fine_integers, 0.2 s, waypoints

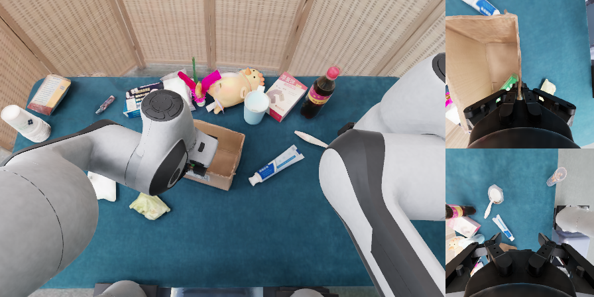R 326 -252 306, -3 -1 -100, -100 1 3, 85. L 376 98 140, -1 0 -100, -96 29 1, 6. Camera 157 -7 858, 36 1 -93, 4 -100 1
32627,-25189,30577,21933,-22088,-225,8498,37607,9769,13954,18647,-25170,-52,615

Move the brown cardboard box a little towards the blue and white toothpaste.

32628,-25190,30577,21933,-22088,-225,8500,37796,9779,13672,18684,-25224,13,3799
